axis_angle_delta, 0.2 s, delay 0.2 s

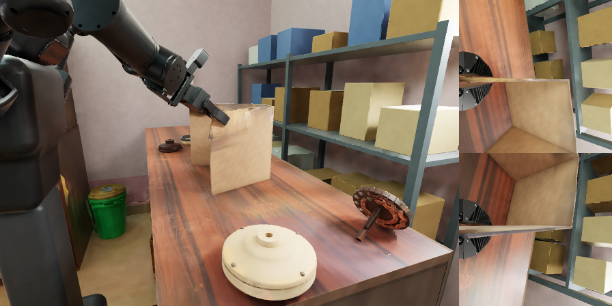R 560 -96 242, 79 18 -59, 23 -97 1, 7. L 573 203 242, 79 -20 -59, -25 -97 -1, 7. Camera 313 -832 352, 33 91 -27, 94 -34 -1

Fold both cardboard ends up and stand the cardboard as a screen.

right position: -0.2 0.1 -0.5; rotation: -0.37 0.91 0.19 0.8; gripper: 3.5
left position: -0.2 -0.3 -0.3; rotation: -0.22 0.79 -0.57 0.8; gripper: 3.5
